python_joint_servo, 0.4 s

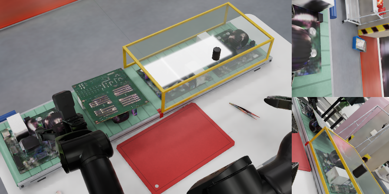R joints 31 -80 30 -121 -87 -36 16, 359 -218 154, 78 61 -17, 38 -67 -63, 48. L joints -28 29 -14 -78 32 40 12, 671 374 66, 81 11 -57, 6 -99 -11, 84. Camera -175 512 1128, 57 -32 -76, -49 -87 0
right.servo_j([0.539, -1.390, 0.529, -2.111, -1.519, -0.621, 0.277])
right.gripper.move(0.048)
left.servo_j([-0.488, 0.503, -0.243, -1.359, 0.561, 0.706, 0.209])
left.gripper.move(0.084)

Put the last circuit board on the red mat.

right.gripper.move(0.049)
left.servo_j([-0.441, 0.544, -0.184, -1.545, 0.632, 0.841, 0.271])
